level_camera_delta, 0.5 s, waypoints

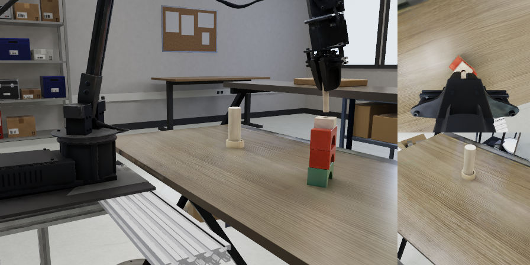R 199 27 559, 22 97 1, 21 -4 -98, 7. Camera 186, 0 19 98, 100 0 0

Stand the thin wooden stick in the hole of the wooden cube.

R501505501501500502493
